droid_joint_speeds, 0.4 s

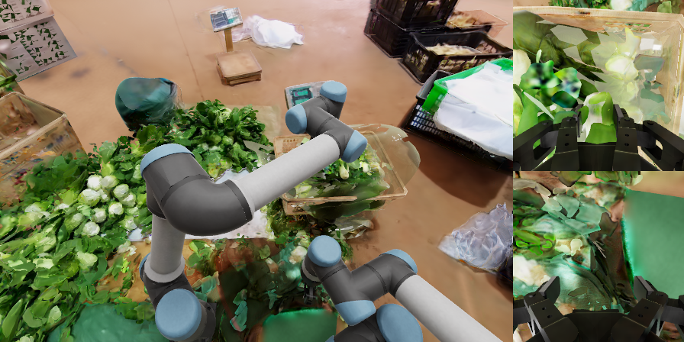R joints -152 -125 148 -113 -90 125, 126 -80 124, 0 0 -100, -99 12 0, 85. L joints -230 -68 70 -91 -91 122, 512 -115 320, -2 0 -100, -13 99 0, 33. Camera -110 67 987, 64 4 -77, 6 -100 -1

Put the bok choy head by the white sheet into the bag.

[0.00, 0.00, 0.00, 0.00, 0.00, 0.00, 0.00, 0.00, 0.00, 0.05, -0.05, 0.00, 0.00, 0.94]
